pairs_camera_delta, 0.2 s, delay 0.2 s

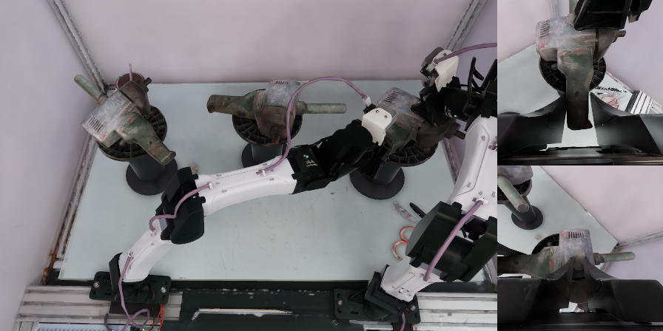R 391 -143 836, -43 -39 81, 74 -67 7, 24. L 299 -33 852, 77 -34 54, 63 57 -53, 47. Camera 967, -4 -52 -85

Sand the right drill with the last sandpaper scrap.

R: position x=+19 y=+16 z=-5 rotation rx=-1.6 ry=-0.4 rz=+4.3 grip=-24 | L: position x=-2 y=-1 z=+1 rotation rx=-0.2 ry=-0.5 rz=+0.2 grip=-46
